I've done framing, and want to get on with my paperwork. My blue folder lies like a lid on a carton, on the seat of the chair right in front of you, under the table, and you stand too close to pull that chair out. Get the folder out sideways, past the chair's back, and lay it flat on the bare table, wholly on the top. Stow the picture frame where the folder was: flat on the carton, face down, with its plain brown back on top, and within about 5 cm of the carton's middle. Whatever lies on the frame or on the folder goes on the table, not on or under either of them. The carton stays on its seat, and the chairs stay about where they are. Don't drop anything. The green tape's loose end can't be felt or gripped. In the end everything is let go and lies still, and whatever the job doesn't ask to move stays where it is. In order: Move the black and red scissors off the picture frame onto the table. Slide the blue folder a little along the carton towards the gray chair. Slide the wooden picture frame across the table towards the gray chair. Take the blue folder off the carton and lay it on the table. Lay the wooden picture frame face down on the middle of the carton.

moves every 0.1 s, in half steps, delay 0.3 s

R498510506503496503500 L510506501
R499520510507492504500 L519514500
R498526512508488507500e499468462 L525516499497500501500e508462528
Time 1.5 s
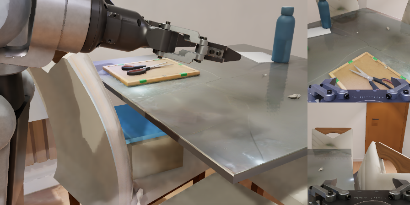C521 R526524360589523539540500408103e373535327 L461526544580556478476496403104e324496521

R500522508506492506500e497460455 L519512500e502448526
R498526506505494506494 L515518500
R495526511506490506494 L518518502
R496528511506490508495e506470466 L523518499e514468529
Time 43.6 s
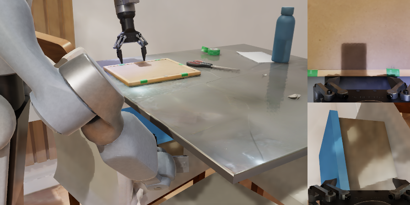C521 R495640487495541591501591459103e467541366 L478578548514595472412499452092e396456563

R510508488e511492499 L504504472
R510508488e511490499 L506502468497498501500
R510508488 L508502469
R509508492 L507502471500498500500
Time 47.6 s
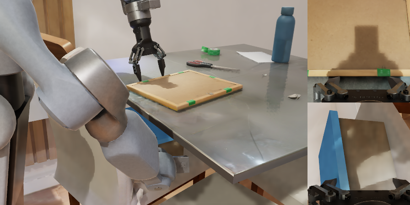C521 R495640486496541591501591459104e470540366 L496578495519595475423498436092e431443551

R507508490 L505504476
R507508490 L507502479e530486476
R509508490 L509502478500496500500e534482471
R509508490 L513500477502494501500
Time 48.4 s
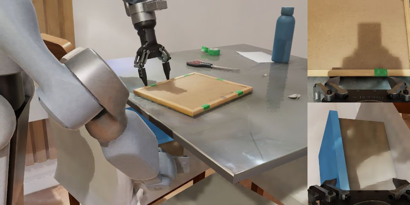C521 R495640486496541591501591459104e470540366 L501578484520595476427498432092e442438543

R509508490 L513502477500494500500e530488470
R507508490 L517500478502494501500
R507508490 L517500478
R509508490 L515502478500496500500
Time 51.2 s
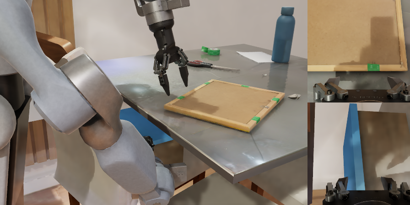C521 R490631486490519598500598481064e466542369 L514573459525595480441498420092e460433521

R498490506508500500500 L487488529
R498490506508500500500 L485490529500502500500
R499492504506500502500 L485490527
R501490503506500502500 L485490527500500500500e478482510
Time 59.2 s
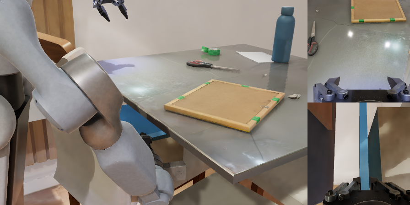C521 R489620486490504599499600495016e467542369 L467536541549576458437498422092e375417539

R502480507506500500490 L495494511
R502482507 L495496511499498497500
R500482506 L495494511
R500480506 L493496510
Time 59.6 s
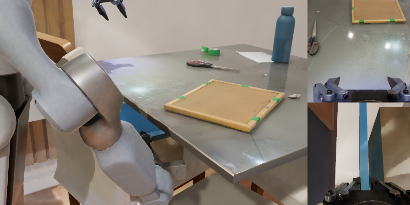C521 R489619486490503599499600496016e467542368 L465535543550575458437498422092e374417539

R501482504 L496496507
R502484507 L500498506
R504486508 L501500504
R505486506 L501500504
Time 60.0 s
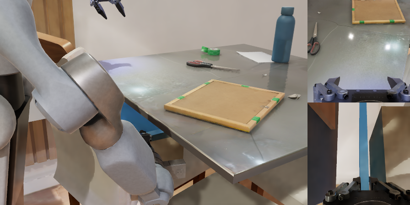C521 R488618486489503599499600497016e468541367 L464534544551575457437498422092e373416539

R505486506
R505486506
R501490504
R499494504
R499496502
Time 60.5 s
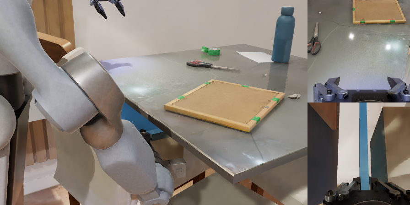C521 R489617487489503599499600497016e468541367 L464534544551575458438499422092e373416538

hold
hold
hold
hold
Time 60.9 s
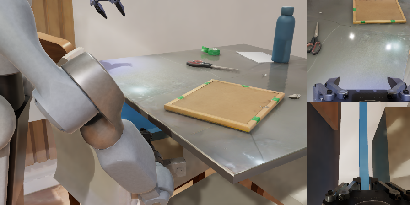C521 R489616487489502599499600498016e467542366 L464534544552575458438499422092e373416538

R518504476504510499490
R538508453507520498490
R528518456502516501490
R525520453500516500490
R531512449505520497490
R540518431505524497490
R526520451502516501490
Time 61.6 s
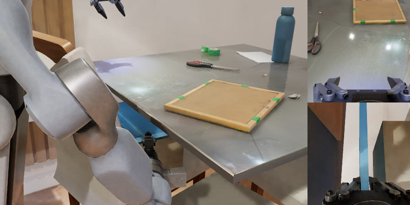C521 R495617481501498600500600502016e465543363 L464534544552575458438499422092e373416538

R521516452502518501490e467516477
R523514440504522499490e458520472
R526520422506528500490
R515518452502516501490
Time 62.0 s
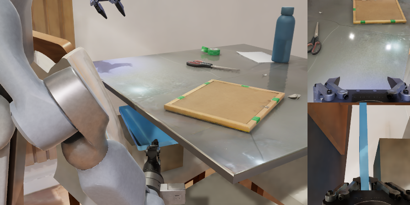C521 R502618471514493599502600506016e460545359 L464534544552575458438499422092e373416539

R506518454502516501490
R504516439504522499490
R502524425504526501490
R491528426502528501490
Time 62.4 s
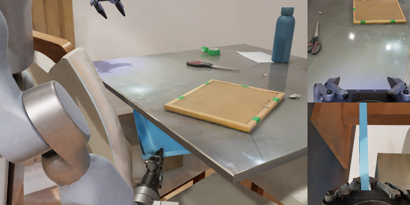C521 R506620460529489595504599510016e453548355 L464534544552575458438499422092e373416539

R489522427502530501490
R481520440501524503490
R476516442501524503490e435514472
R473512439502530501490e425514473
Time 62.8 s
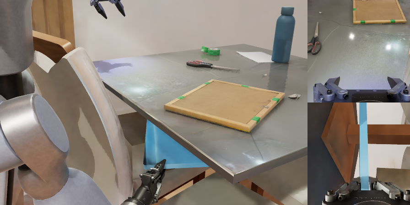C521 R507624444550487586506599512016e443551349 L464534544552575458438499422092e373416539

R473518444501526503490
R466516448499524504490
R465508443497528503490
R462512448499524504490
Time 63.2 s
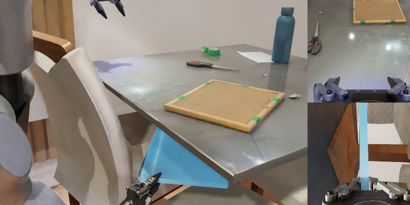C521 R503626434563486576508599512016e433553345 L464534544552575458438499422092e373416539

R458508452499522504490e433500479
R460502448497526503490e424496474
R454506446496524505490
R454502446496522507490
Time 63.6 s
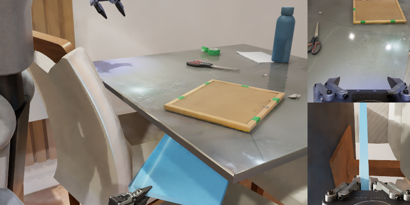C521 R499627423577487563509599509016e422553340 L464534544552575458438499422092e373416539

R455494444496524505490
R449492442496524507490
R462494467496514505490e444488485
R464490468496512505490e440484484
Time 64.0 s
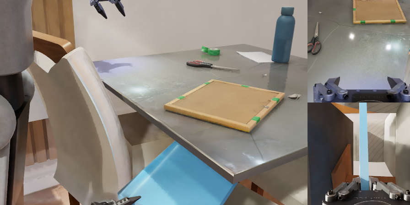C521 R491627411588492547507600504016e410551335 L464534544552575458438499422092e373416539

R462484455498518506490
R448484446498520508490
R461488463496514505490
R462482467498512506490
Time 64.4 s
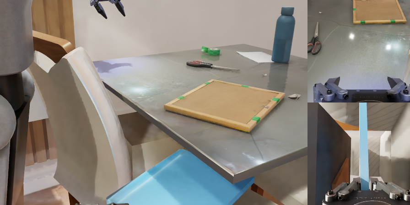C521 R484625402593496536504600501016e399548331 L464534544552575458438499422092e373416539

R458474460500514506490e434466484
R448472450498516508490e421458484
R461482465498514508490
R452466458501516509490
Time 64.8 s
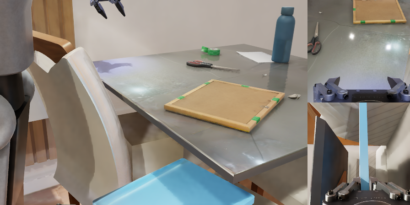C521 R477622393597500525500600499016e389543327 L464534544552575458438499422092e373416539

R438446437501520511490
R423430432502516513490e414408461
R428422440505512510490e414400467
R436412444504508508490
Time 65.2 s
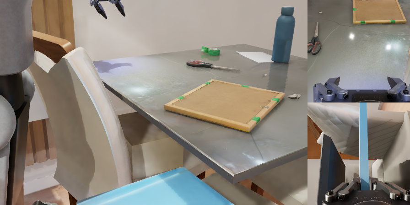C521 R467615381599507511493600499016e376533323 L464534544552575458438499422092e373416539

R438406451505504506490
R447394469504498499490e456390466
R452388479504494495490e454390479
R473384498503490490490
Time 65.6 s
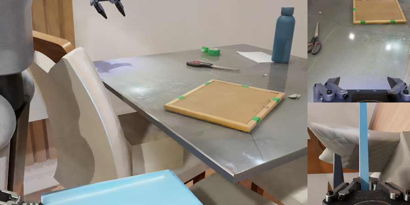C521 R453599369599513504487599502016e364513315 L464534544552575458438499422092e373416539

R493382517503484484490
R531396549506476481490e503458482
R554420569505472483490e508482488
R557448566504476489490
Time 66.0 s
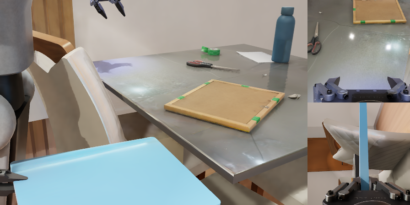C521 R448576368599505511494600504016e360497309 L464534544552575458438499422092e373416539

R549470563502478492490
R544480562502478494490e521520492
R529484547501484496490e509514499
R531486543501486498490
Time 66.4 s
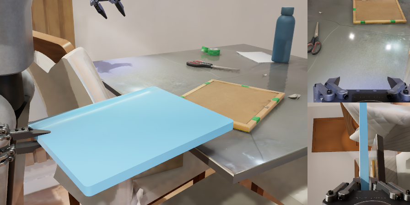C521 R459565380596497527502600506016e363495306 L464534544552575458438499422092e373416539

R537490557501484498490
R542486567501480496490
R529490549501486496490
R527492548499486497490
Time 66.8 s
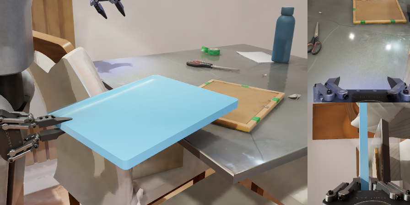C521 R466563390593495537503600506016e367499304 L464534544552575458438499422092e373416539

R532496560498482499490
R538488568501480498490e522534503
R526490550501486498490e511526505
R525492548498486499490
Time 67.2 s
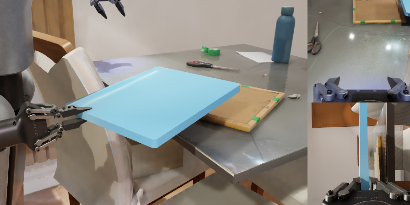C521 R473562400588495546503600506016e372505304 L464534544552575458438499422092e373416539

R530494559498482499490
R535488569499480497490
R524492551498486499490
R519494552498486499490
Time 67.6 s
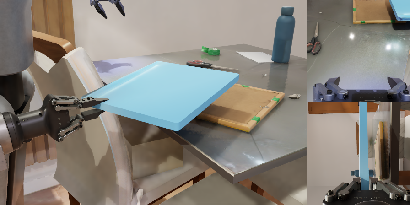C521 R479561411583495556502600506016e377511304 L464534544552575458438499422092e373416539

R522496563497482501490e521540515
R531492570498482499490e525548520
R523492549498488499490
R517494553498486499490
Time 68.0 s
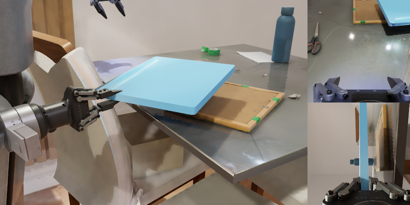C521 R485560424576497565501600504016e383519306 L464534544552575458438499422092e373416539

R515498565497482501490
R521494574497480501490
R516498551497486501490
R513498554498486499490
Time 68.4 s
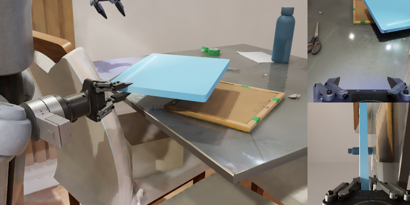C521 R489559434569497572500600504016e388525309 L464534544552575458438499422092e373416539

R511504566496484501490
R512500575494480500490
R509498553496486501490
R506498554496486501490e523534532
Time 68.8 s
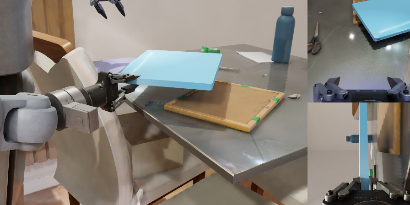C521 R492559445561499579499600502016e395533313 L464534544552575458438499422092e373416539

R502504568495482503490e529540540
R504500575496482501490
R505500552496488499490
R499502556496486501490
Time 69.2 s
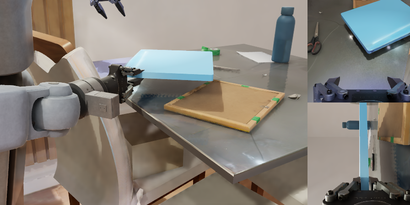C521 R493558458552503586498600498016e402540319 L464534544552575458438499422092e373416539

R498506568494482500490
R497500579494480500490
R498502554494486500490
R496502553494486500490
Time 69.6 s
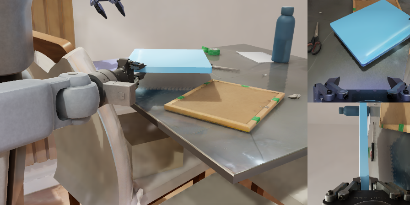C521 R494558470542505590498600495016e410546326 L464534544552575458438499422092e373416539

R494506565494484500490
R492502579494482500490e546526562
R495504555494486500490e532518545
R492504554494486498490
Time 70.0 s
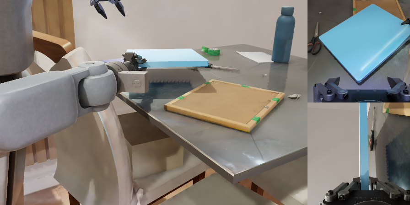C521 R493558482533509594499600491016e419551334 L464534544552575458438499422092e373416539

R491508562492484500490
R488506567492484500490
R493504550494488498490
R494520534496492499490e543494511
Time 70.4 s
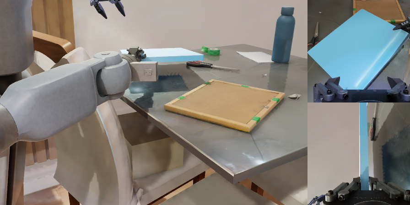C521 R492558494523513597500599486016e427554343 L464534544552575458438499422092e373416539

R495530524496494501490e539490502
R495534515496496501490
R496526511
R495520509
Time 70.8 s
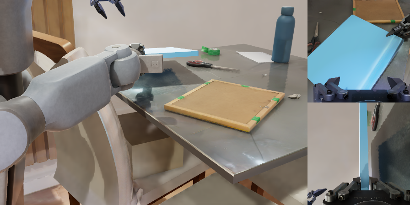C521 R491560502517516597502599484016e434554349 L464534544552575458438499422092e373416539

R496518505e523490493
R497520503e524488489
R498524499
R498522499
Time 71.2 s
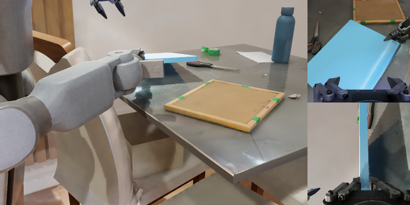C521 R491564503516516597502599484016e437554349 L464534544552575458438499422092e373416539

R498518499
R496512499
R496508501
R496506501
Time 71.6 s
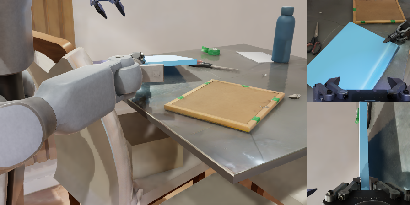C521 R491566503516516597502599483016e439553348 L464534544552575458438499422092e373416539

R496506501
R496506501
R496506499
R498506499
R498504499
R498504499
R498504499
R498504499
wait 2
R500500500494498500514
R500496500489498501507
R503486499489500501528
R504476501489500501522
R508486502485502502525
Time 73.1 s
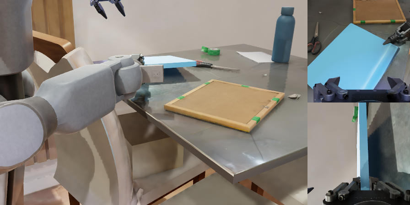C521 R490569503515521597501598478024e440552348 L464534544552575458438499422092e373416539

R508492507480502502514
R505500512477502506508e540492527
R505506516473502506500e548490536
R505512516470502508500
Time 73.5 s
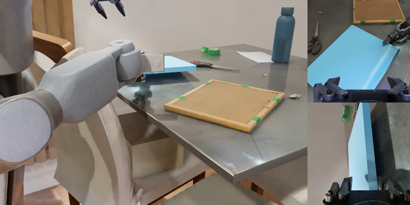C521 R490569502515534593499594465052e444551351 L464534544552575458438499422092e373416539

R505510518472502508500
R506512514475502507500
R507510513479502506500e549480536
R504502495491500503500e535480501
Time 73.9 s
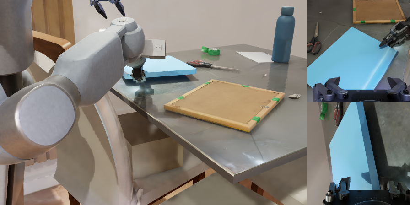C521 R491574504513555583493584446055e452550357 L464534544552575458438499422092e373416539

R503496476
R499484456
R494464452
R509442457496498492500
